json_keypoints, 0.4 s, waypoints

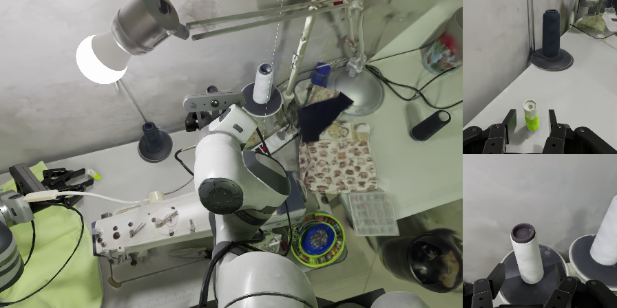R 612 -88 193, 81 -14 -57, -18 -98 0, 65. L 594 332 -6, 42 -74 -53, -87 -50 1, 43. Camera 226 -30 831, 37 -9 -93, -25 -97 0
{"right": {"points": [515.0, -70.9, 262.1, 619.3, -46.4, 193.4, 604.2, -130.1, 193.3]}, "left": {"points": [543.7, 420.3, 58.4, 566.5, 316.4, -5.5, 621.2, 347.7, -5.8]}}

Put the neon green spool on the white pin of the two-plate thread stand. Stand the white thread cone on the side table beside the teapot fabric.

{"right": {"points": [539.0, -73.0, 252.8, 643.6, -48.0, 184.4, 628.6, -132.6, 184.4]}, "left": {"points": [554.1, 405.3, 49.1, 576.8, 301.2, -14.8, 632.1, 333.0, -15.1]}}
